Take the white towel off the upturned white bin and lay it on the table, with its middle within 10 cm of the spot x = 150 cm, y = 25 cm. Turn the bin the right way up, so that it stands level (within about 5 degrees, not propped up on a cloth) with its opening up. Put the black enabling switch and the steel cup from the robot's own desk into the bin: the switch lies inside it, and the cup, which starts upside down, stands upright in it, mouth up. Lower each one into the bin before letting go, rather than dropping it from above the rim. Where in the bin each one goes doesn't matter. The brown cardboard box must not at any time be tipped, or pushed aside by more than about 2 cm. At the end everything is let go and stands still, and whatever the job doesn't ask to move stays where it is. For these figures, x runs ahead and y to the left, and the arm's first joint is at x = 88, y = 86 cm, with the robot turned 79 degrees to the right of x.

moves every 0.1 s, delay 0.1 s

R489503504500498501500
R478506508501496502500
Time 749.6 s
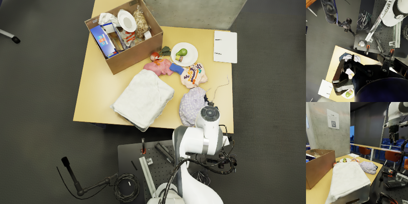C575 R562748272513597480404507472089e524649173

R454511517502491503500
R435516525503487505500
R423520529504485506500
R419523530504484506500
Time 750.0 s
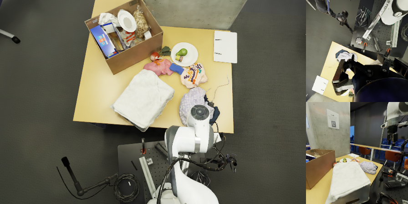C575 R550751277512598483407505463089e524649174

R420525530503485506500
R421526529503485506500
R422528530503485506494
R423529530503486506494
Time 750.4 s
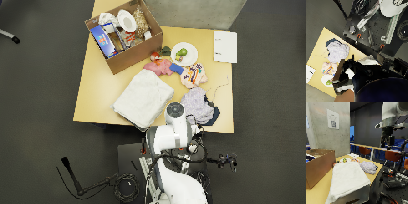C575 R526757286510599489415502448088e523648181

R423531531503486506492
R423532532503486506500
R423533533503485506490
R423534534503485505494
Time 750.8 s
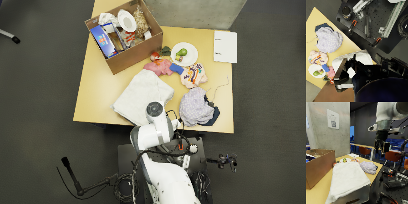C575 R503767293506600494423501436078e521648191

R425536534502486505490
R427537534502486505495
R432540533501489505493
R436542531501490504500
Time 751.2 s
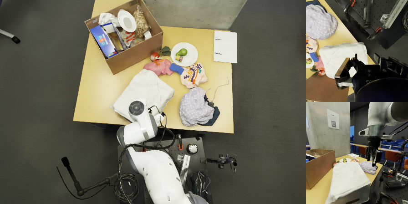C575 R482777301504600498433501426067e515650206

R443544529500493503500
R447545527500495503500
R451546526500498502500
R453547525
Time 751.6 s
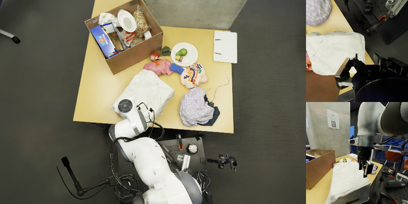C575 R466790307501600499439500421066e508655220

R466533520
R478520516
R489508513
R494500511
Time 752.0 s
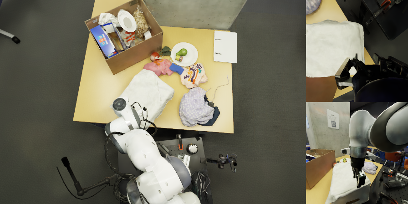C575 R457800310500600498439498421066e503661230

R496497509
R497497508
R498499505
R498500503
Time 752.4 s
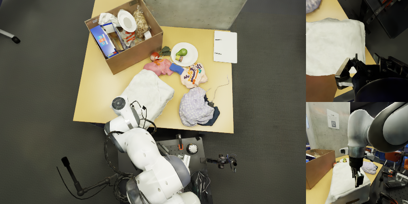C575 R457799312500600499439499421066e502661231

R499501501
hold
hold
hold
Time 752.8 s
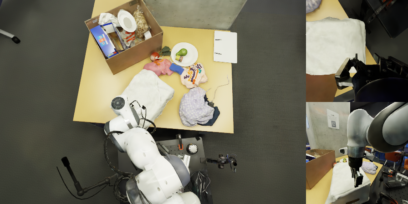C575 R456800313500600499439500421066e502662232

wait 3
R501502500
R503505501
R503507502
R504509503
R505510504
R505509505
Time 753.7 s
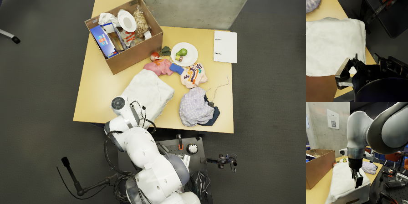C575 R456801313500600499439499421066e502662232

R505509505
R504509505
R503509504
R503510504
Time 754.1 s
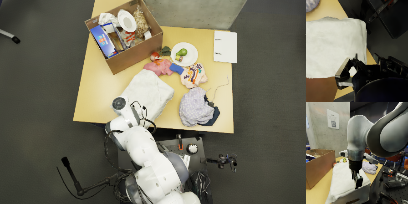C575 R457804313501600499439499421066e501663234

R503510504
R503510504
R503510504
R503510504
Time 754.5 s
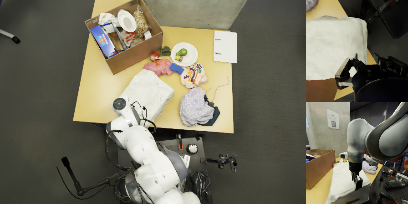C575 R457807313501600499439499421066e501665235

R502509504
R502509504
R502510504
R503508504
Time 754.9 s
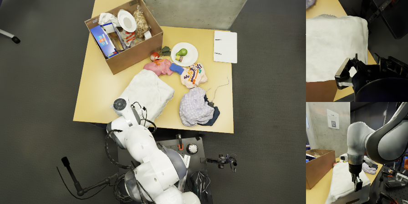C575 R457809313500600499439499421066e500666237

R503509504
R503509503
R502509503
R502510503
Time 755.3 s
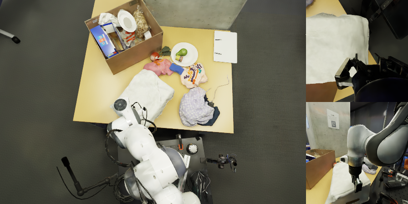C575 R457812313500600498439499421066e500667238

R502510504
R502510504
R502510504
R502510504
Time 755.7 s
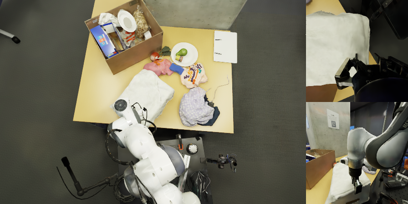C575 R457814313500600498439499421066e499668239

R502511503
R502512503
R503513502
R500500500
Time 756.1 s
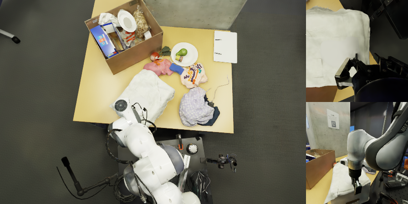C575 R457816313500600499439499421066e499669240

R500500500
hold
hold
R501494499
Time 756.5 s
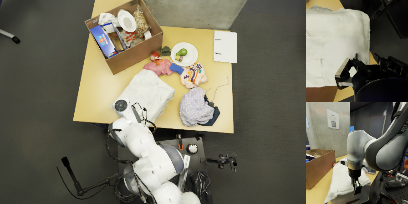C575 R457816314500600499439499421066e499669241

R501488499
R501488499500500500460
R501490498499500500460
R502492497499500500460
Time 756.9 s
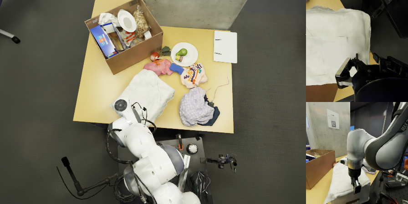C575 R457815314500600500439500421057e499669240

R503495494498500499460
R503496493498500499460
R504498492498500499468
R506501492498500499479
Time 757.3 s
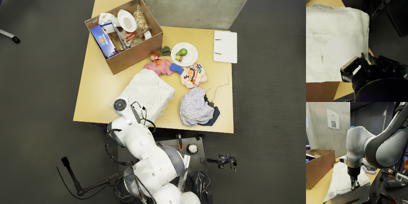C575 R455812315499600501439500420017e499668239

R508503493498501499489
R508503494498501499491
R508503494498501499491
R508502494498501499491
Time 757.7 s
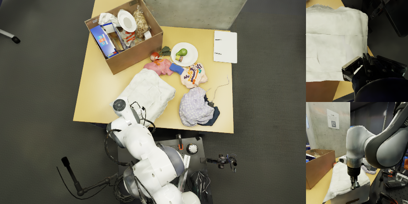C575 R455812315500600501439500420010e499668239

R507502495
R507502495
R506502496
R506502496
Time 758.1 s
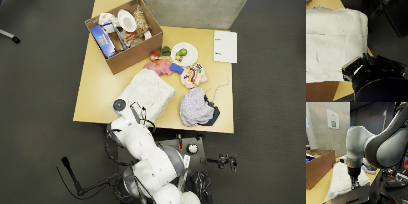C575 R456813314500600500439500420010e499668239

R506501496
R505501496
R505501496
R505501497
R505501497
R505501497
R505501497
R505501497
R507490500
R509479503
R512457509
R514436516
R514420523
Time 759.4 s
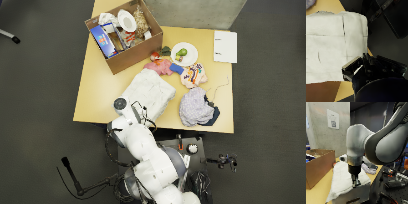C575 R459809315502600498438500421010e500666237

R513412526
R513411527502499503491
R512414527502499504491
R514418528503499504491
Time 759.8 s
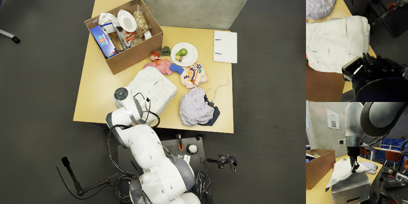C575 R465786323503600500438502421010e506660229

R515420531503499504491
R517422534504498504491
R518422536504498504491
R519423538505498504491
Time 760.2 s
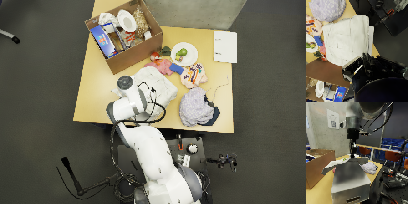C575 R472765332502600504438505422010e510656224

R520423539505498504491
R520423540506498504491
R519423541506498505491
R518423541506497505491
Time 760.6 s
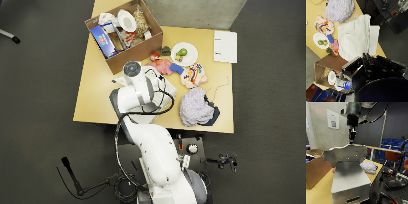C575 R481744343502599510437509423010e512655222

R516422541506496505491
R499420535506491504491
R482420529505486504491
R454431513503480503491
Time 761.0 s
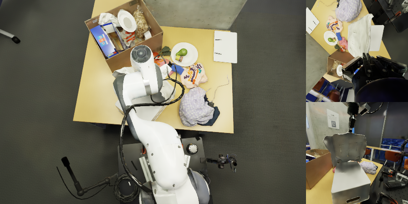C575 R489722352500599516438513422010e514655223

R434443500502476502491
R418457489502473502491
R411466484502472501491
R411474482505471501491
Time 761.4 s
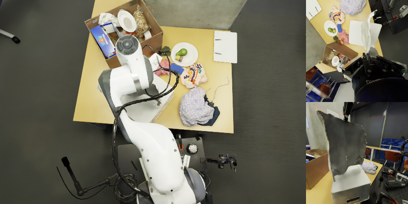C575 R474707351497598517455514412010e511656224

R413480483508471501491
R414488487512471501491
R415493491516471502491
R416499501518475503491
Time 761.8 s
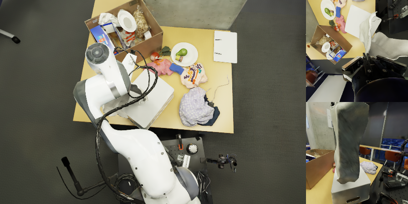C575 R448704344492597521479519404010e507656223

R417504507519478504491
R421506520520483506491
R423508529519486507491
R426508538519490508491
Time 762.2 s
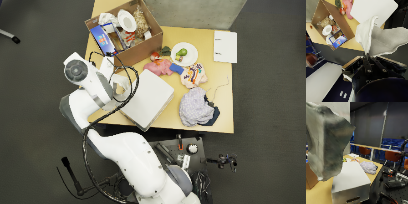C575 R424707346483593534496534406010e502657224

R427508544518493509491
R425505549517496510491
R424502551517497511491
R422500554517497511491
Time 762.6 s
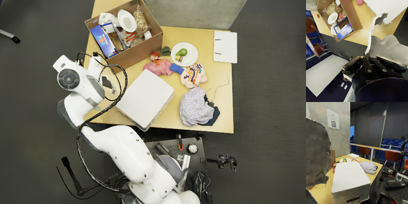C575 R406714356476585546499548412010e496664231

R422500555518498512491
R441495543514498509491
R460490529510499507491
R476483519507499505491
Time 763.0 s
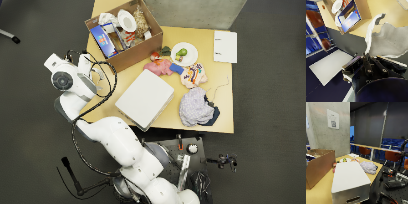C575 R390720368469577555497557418010e487675241

R485477513506499504491
R488476509506499504491
R489480507505499503491
R491485505504499502491
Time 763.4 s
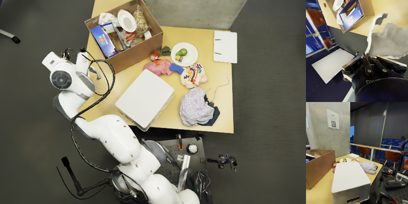C575 R387717371467575558496560420009e485679243

R493492504503499501491
R496497503
R499500502
hold
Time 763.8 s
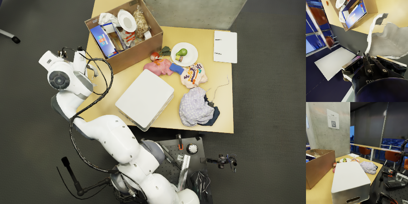C575 R385714372466573560496562422009e484680243

hold
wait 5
R502511500
R504523502
R507545506499500501491
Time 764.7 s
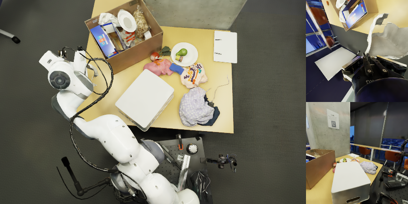C575 R385715373466572560496562422009e484681244

R509564509
R512577510
R513581510499500502491
R512577497498500503491
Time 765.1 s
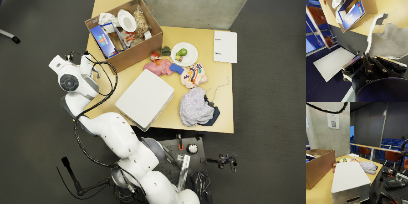C575 R387732376465572560496562422009e484683246

R510572485497500503491
R507557463495500503491
R505544446494500504491
R505534433493500504491
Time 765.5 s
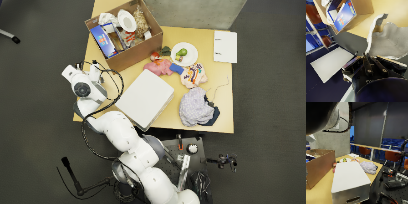C575 R387754373462572558496562421009e484686248

R508531424492500502491
R512532419492500501491
R515535418491501501491
R517541420491501500491
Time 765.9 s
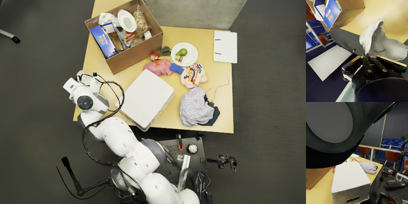C575 R384762356458573554497558419009e484680244

R517542424492501500491
R518544430492502499491
R518546435492502498491
R517550441492503497491
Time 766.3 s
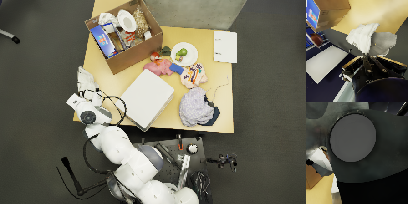C575 R385776337457576549498553415009e482676238

R517552446493503497491
R515555453493503496491
R512559459492502495491
R509562467491502494491
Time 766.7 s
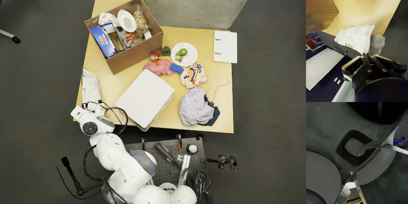C575 R387792322461581544500548412009e476676233

R507563474490503493491
R505564482489503492491
R501563486487504490491
R497562491486504490491
